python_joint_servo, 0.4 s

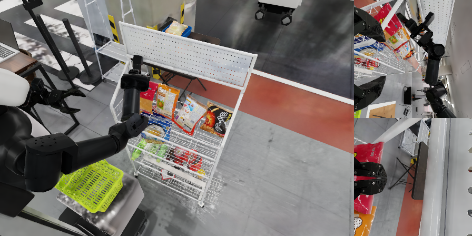R joints -59 -9 37 -65 -53 53 -25, 737 -41 220, 76 20 -61, 26 -97 0, 0. L joints 21 23 13 -136 14 21 -63, 353 97 284, 40 -90 -18, -91 -38 -14, 82. Camera -28 -662 1043, 54 29 -79, 47 -88 0
right.servo_j([-1.035, -0.164, 0.649, -1.136, -0.933, 0.927, -0.432])
right.gripper.move(0.000)
left.servo_j([0.366, 0.397, 0.229, -2.375, 0.250, 0.365, -1.105])
left.gripper.move(0.082)

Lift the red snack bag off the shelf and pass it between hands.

right.servo_j([-0.845, -0.264, 0.566, -1.497, -1.062, 1.043, -0.623])
